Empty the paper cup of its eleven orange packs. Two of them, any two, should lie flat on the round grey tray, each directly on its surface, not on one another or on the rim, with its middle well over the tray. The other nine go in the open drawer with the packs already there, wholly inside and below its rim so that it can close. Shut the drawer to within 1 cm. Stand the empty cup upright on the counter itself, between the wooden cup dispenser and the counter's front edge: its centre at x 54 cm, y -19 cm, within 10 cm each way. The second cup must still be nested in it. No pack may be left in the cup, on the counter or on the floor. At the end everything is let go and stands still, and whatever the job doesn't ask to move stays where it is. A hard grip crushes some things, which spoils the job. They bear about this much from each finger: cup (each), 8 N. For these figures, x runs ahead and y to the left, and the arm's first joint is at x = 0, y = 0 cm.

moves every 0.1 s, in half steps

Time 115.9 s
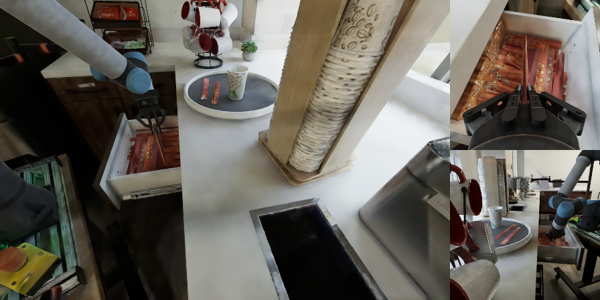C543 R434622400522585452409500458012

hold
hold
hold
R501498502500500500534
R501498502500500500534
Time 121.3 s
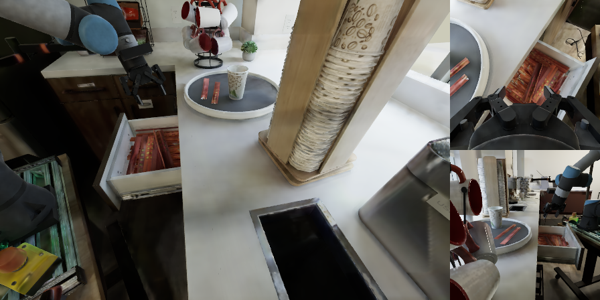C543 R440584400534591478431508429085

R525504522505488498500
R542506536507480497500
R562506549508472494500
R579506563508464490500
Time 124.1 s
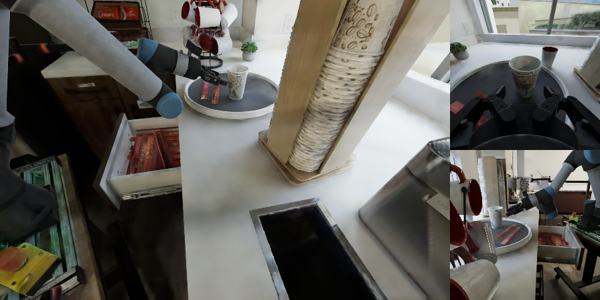C543 R503575431583543536540500409085

R503500501
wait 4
R510506502
R519510507
R529516511
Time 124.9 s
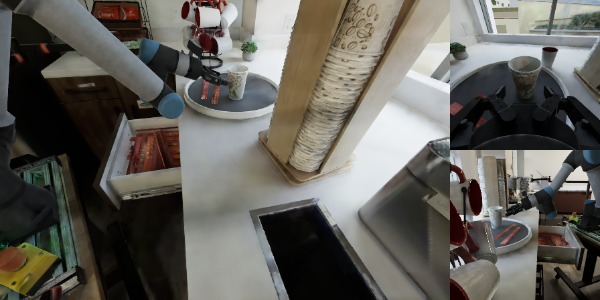C543 R504575431583542536540500408085

R534518513
R538520516
R536520517
R535518515
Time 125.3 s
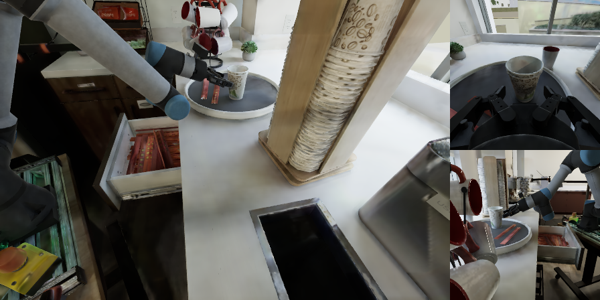C543 R509578433583542536540500408085

R531518515
R528516514
R525514513
R525514511
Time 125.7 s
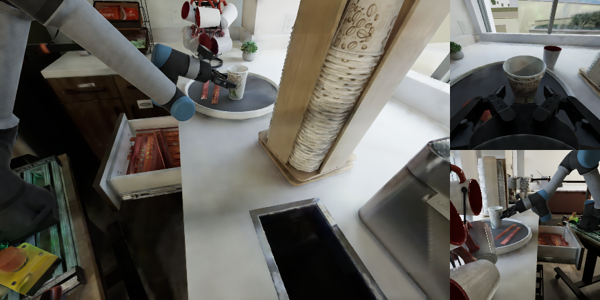C543 R512579434583542536540500408085

R522512510
R519512509
R515510509
R512508508
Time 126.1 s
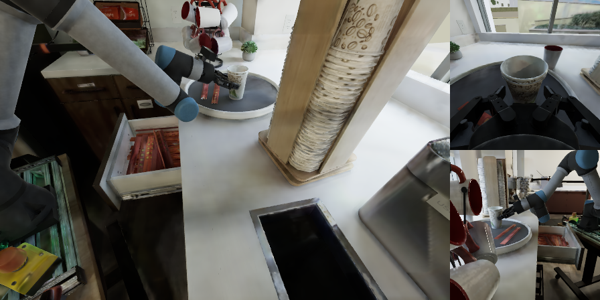C543 R515580435583542536540500408085

R512508508
R511508506
R511508506
R511508506
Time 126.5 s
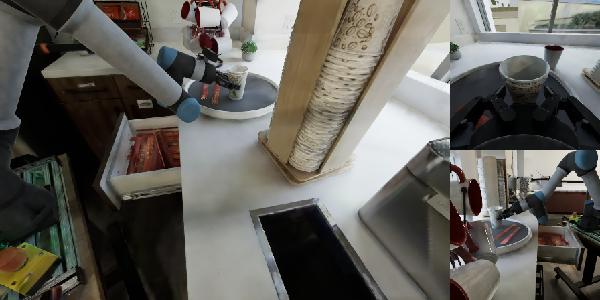C543 R516581436583542536540500408085

R509506505
R509506505
R509506505
R507506506
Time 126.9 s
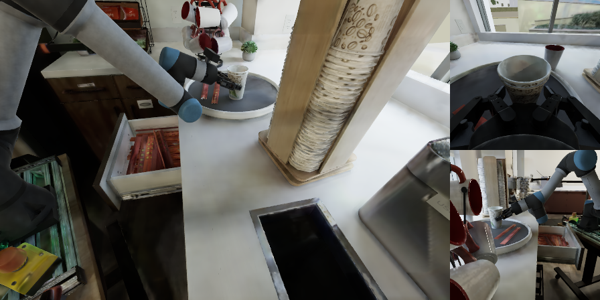C543 R517582436583542536540500408085

R506506504
R506506504
R506504504
R506504504
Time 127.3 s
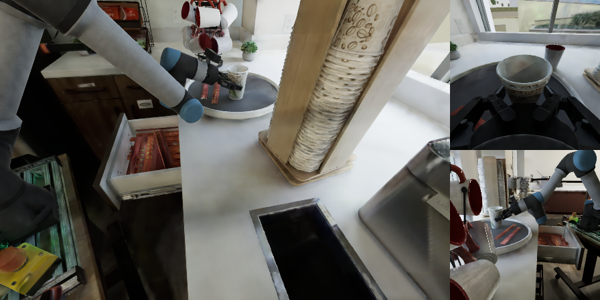C543 R518582437583542536540500408085

R506504504
R506506504
R506506504
R506506504
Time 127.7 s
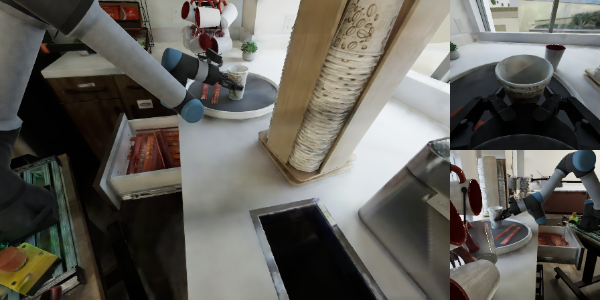C543 R519583437583542536540500408085

R504504505
R503504503
hold
hold
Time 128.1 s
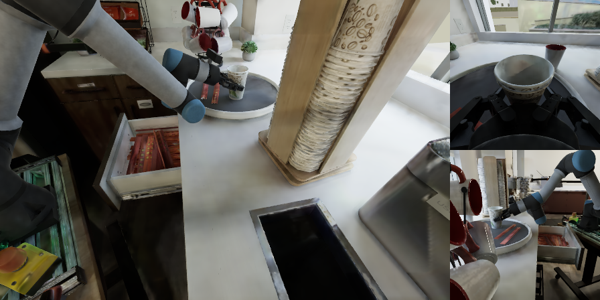C543 R520583437583542536540500408085

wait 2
R500500500500500500494
R500496500500500500494
R500488500500500500494
R500482500
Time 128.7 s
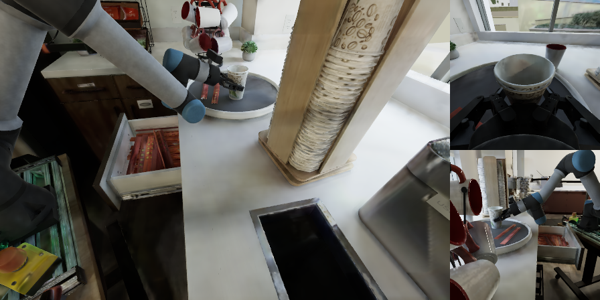C543 R520584438583543536540500408080

R500474500
R500466500
R500456500
R500448500
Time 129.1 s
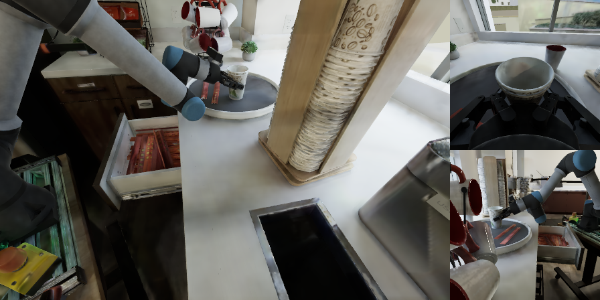C543 R520581438583543536540500408079

R500452500
R500448500
R500446500
R500442500
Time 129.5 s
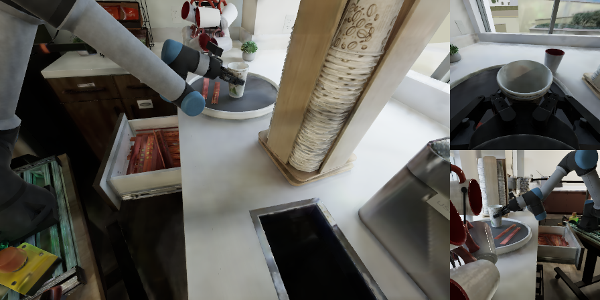C543 R520577438583543536540500408079

R500444500
R500454500
R497464499
R497474499
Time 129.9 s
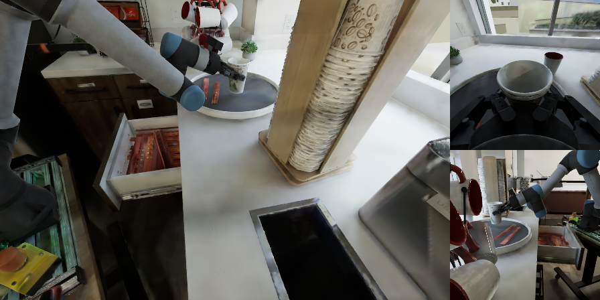C543 R520573438583543536540500408079

R497480499
R500484500
R500486500
R500488500
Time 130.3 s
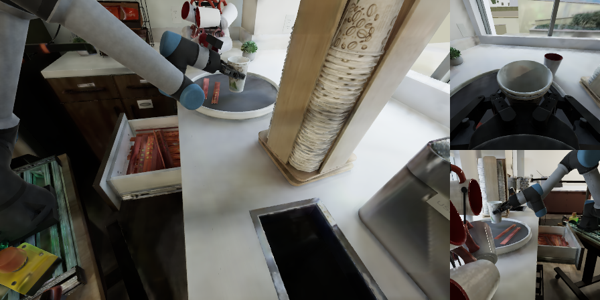C543 R520571438583543536540500408079

R500490500
R500494500
hold
hold
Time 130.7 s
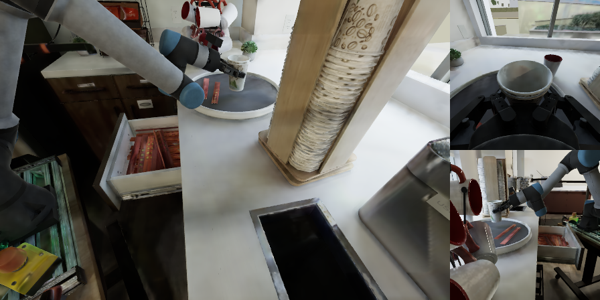C543 R520570438583542536540500408079

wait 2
R502502479500502500500
R508502424500508500500
R510502346500518500500
R503502264500528500500
